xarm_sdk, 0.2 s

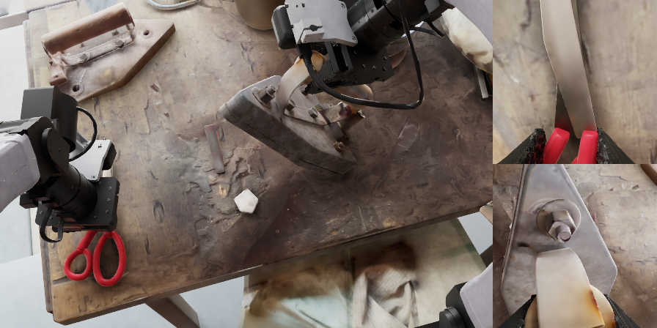R 331 -137 193, 15 57 -80, 99 -4 15, 39. L 289 189 21, 2 -3 -100, -27 -96 2, 35. Camera -21 -6 715, 44 -4 -90, -25 -97 -8
right.set_servo_cartesian([331.5, -136.9, 193.4, 169.2, -35.0, 93.7])
right.set_gripper_position(352)
left.set_servo_cartesian([289.0, 188.7, 21.1, 178.7, -1.8, -15.7])
left.set_gripper_position(321)

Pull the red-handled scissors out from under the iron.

right.set_servo_cartesian([346.3, -145.9, 180.3, 169.4, -35.6, 91.6])
right.set_gripper_position(0)
left.set_servo_cartesian([301.0, 193.8, 19.3, 179.5, -4.3, -13.8])
left.set_gripper_position(0)
